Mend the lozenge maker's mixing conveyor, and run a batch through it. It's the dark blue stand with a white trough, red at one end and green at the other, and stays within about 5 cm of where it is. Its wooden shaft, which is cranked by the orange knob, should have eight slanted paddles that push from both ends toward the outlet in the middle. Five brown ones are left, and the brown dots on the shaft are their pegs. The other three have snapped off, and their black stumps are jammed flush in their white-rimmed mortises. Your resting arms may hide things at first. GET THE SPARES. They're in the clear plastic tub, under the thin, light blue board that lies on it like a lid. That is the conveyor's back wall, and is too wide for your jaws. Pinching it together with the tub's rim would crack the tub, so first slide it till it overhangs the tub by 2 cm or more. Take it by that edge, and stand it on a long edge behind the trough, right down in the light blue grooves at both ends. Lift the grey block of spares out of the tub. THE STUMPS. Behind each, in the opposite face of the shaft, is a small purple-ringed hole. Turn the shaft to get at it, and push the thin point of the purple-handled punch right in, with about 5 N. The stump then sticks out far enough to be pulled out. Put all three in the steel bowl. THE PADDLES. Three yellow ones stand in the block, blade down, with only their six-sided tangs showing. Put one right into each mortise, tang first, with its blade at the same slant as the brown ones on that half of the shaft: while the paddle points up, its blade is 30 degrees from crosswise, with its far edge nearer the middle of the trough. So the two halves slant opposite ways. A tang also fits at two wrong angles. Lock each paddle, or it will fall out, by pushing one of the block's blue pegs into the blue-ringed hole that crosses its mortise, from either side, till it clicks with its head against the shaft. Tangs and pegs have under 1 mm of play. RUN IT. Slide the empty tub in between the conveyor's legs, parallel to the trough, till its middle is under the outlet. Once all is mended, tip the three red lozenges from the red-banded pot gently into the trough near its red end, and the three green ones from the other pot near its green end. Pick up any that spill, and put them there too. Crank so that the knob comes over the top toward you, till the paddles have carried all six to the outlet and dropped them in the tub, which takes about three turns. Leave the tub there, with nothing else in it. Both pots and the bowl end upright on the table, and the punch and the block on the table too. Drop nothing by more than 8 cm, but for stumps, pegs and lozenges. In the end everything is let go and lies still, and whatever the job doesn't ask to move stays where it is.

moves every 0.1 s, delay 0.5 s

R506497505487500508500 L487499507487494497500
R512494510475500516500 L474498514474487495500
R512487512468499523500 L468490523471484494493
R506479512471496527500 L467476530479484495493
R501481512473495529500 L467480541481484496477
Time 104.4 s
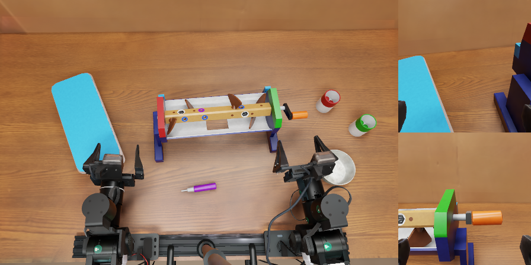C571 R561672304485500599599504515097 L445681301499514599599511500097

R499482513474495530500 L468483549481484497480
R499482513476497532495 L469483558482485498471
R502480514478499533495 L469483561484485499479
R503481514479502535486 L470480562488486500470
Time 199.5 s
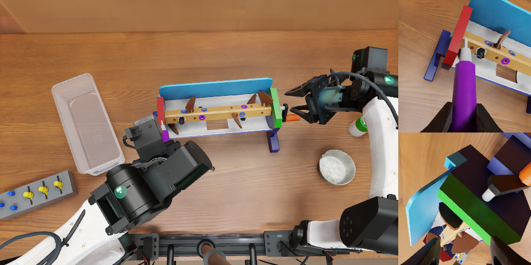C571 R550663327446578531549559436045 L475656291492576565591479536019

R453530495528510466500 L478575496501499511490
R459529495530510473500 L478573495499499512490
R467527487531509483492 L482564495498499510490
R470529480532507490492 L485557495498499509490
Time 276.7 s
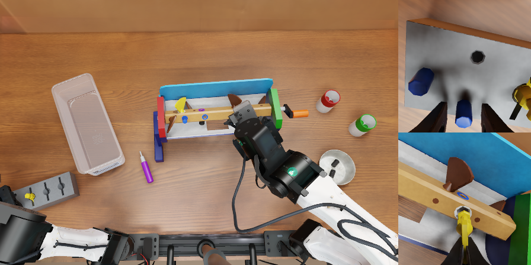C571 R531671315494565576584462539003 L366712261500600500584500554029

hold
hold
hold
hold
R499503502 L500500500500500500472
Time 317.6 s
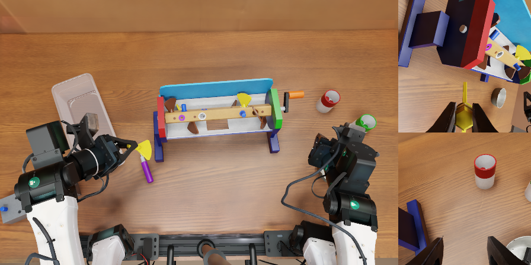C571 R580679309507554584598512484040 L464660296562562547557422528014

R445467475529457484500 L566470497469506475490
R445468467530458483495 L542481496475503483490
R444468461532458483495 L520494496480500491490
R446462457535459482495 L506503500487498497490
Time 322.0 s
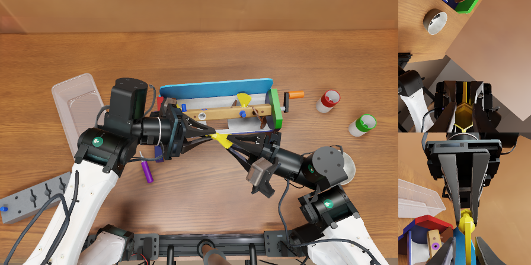C571 R513643293407499537524423559019 L505644297592537510524424560014

R499500500500499500481
R499500500500499500481
hold
hold
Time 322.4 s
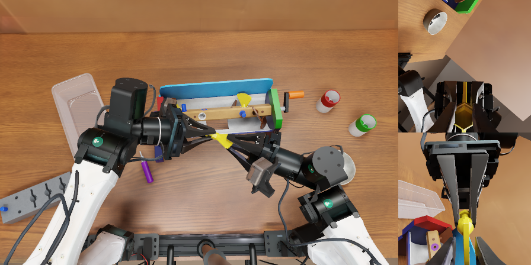C571 R513643293407499537525423560019 L505644297592537510524424560014

hold
hold
hold
hold
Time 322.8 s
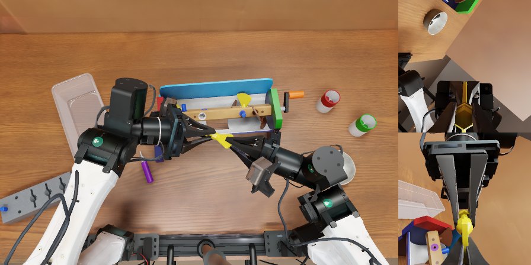C571 R513643293407499537525424560003 L505644297592537510524424560013

L500500500500500500524
L500500500500500500524
L500500500500500500518
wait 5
L487495498
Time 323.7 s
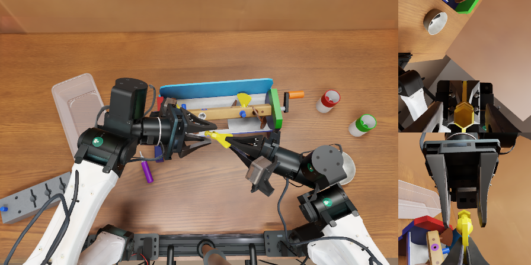C571 R513643293407499537524424560003 L505644297592537510524424560036

L474490497
R507503498499502500498 L461488499505499503500
R515506499497505500498 L455486502512499506500
R511503500486510502498 L446503500520498514500
R503504501475512504498 L437518499525497521500
R497507510463518505498 L431528500528496528500
R495507517456524506498 L427533499529496533500
R497509522452528507498 L428536497524497534500
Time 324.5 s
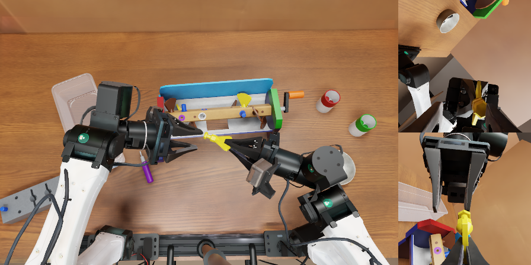C571 R514642291407498536524423559003 L493647294589544509525434571036

R499509523451531507498 L429537495519497534500
R500511523451534508498 L428538493513499532500
R500509522452536509498 L427538490508500530500
R500509521456539509498 L425536486504503528500
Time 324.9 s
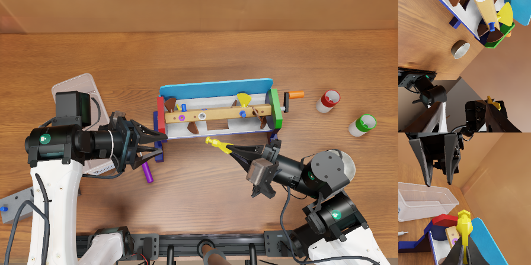C571 R512644289410511543531447579003 L472654293577558526533429563036

R499507520460540509498 L425535483501505527500
R499507519466541509498 L420527481500507528500
R500508519470543508498 L416519480499508529500
R500509518475544506498 L412517477495509528500
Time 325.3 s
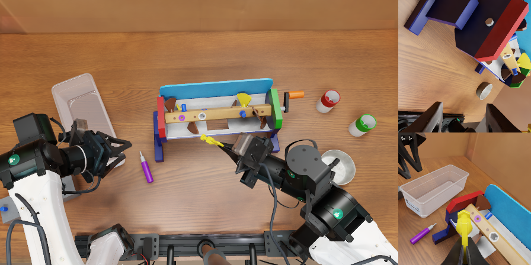C571 R509648292423537552554493584003 L448666292555573541547433557036

R500508518479546504498 L408515475492510527500
R499509519482550503498 L409516470488511525500
R498509521485553502498 L410517466485511523500
R500511525489549502498 L412515464483511521496
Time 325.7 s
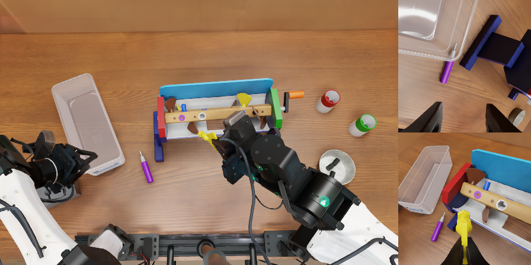C571 R506650295439554557576523561003 L427675288540582541558443559036

R502512528494544503498 L412514463482510520500
R506523526497532500498 L413513462481510519500
R509533525498523498498 L413512461481509519500
R505529525500513498498 L427514467483507516500
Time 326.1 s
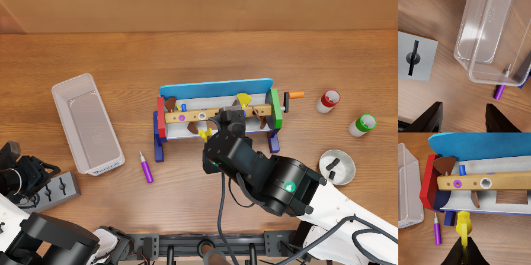C571 R503655298470574560595530510003 L397684279524593529571463559036

R500523527503506499498 L441517472486506514500
R503519518502503496498 L464522480490504510500
R509519509500501493498 L478527486493502506500
R511518504499500492498 L490519489495501503500
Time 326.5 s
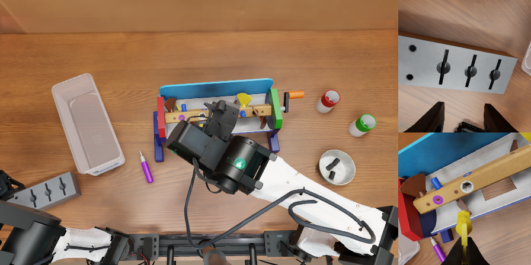C571 R501660304488579561592532477003 L375690270513598514579481558033

R511517503499500492498 L498513490496500500500
R510515503499500492498 L497505492497500501500
R510515503499500492498 L495501493497500502500
R508512503500500493498 L495501493497499501500
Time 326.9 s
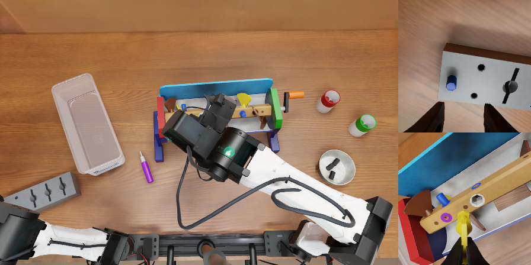C571 R498662311488576563587539471003 L359698264502600504584497555033

R506509502500500495498 L495501492497499501500
R504504502501501497498 L495501494
R502501501 L496500496
R501500501 L497499499
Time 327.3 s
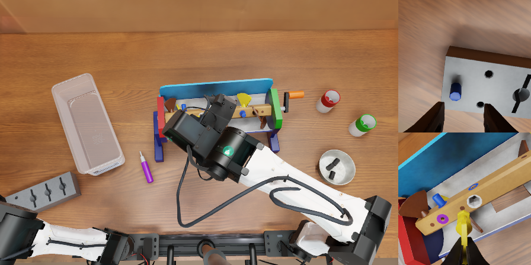C571 R499664311489577563588536470003 L359702264502600502584497554033

L497498500
L497498501
L498498501
L497498501
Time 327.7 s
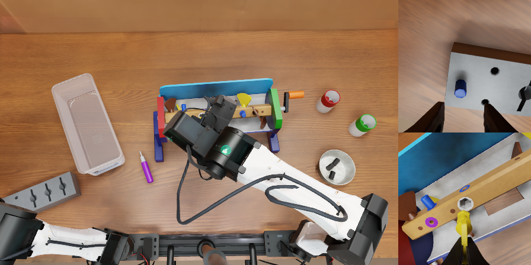C571 R501666311493577563590532470003 L358703262502600500584499554033

L498498501
L497497501
L498497501
L498498501
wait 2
R500505504 L499506500
R501511508501501500498 L500513499
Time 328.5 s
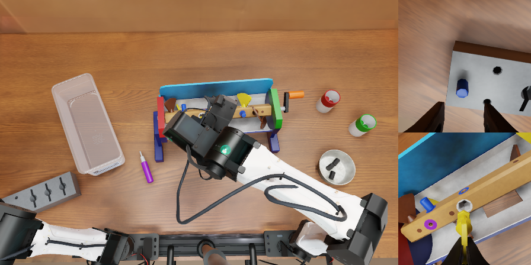C571 R501666312493577563590532470003 L358703262502600499584499554033

R501510507 L502518497500500500495
R502506504 L508522496499500497495
R501500503 L513523495498501495500
R501498503 L513521496499501495500
R501498503 L513520496499501495500
